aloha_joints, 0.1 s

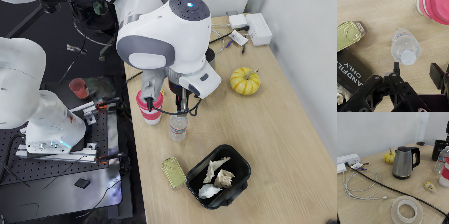R joints -9 -15 -2 -145 0 131 -1, 428 -81 240, 1 0 -100, 19 98 0, 50. Camera 332 -390 822, 8 45 -89, 98 -17 0
[-0.153, -0.269, -0.035, -2.524, 0.003, 2.279, -0.021, 0.56]

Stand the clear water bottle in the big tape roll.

[-0.154, -0.257, -0.034, -2.514, 0.003, 2.275, -0.020, 0.57]
